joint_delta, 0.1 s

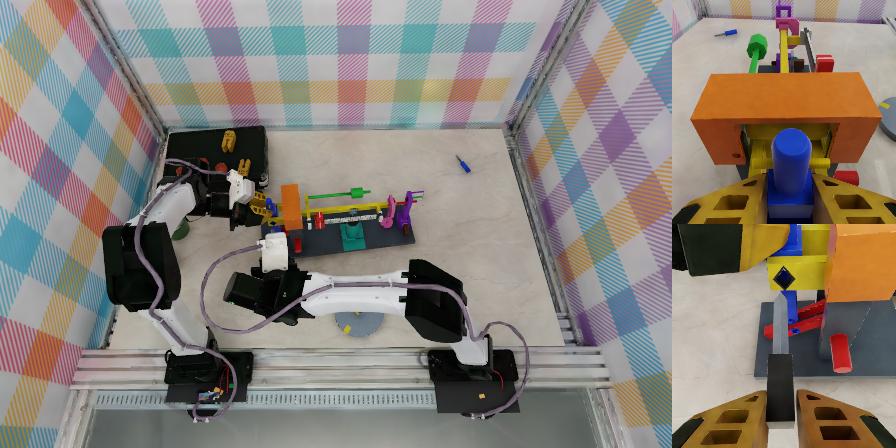R joints 80 118 93 -35 51 57, 216 148 148, 82 17 -55, 16 -98 -6, 12. L joints 4 99 68 -49 70 80, 337 170 170, 11 -93 -34, -99 -12 0, 20. Camera -163 1 960, 50 1 -87, -1 -100 -1

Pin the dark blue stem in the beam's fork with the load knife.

R496522519497530500488 L500500500500500500480
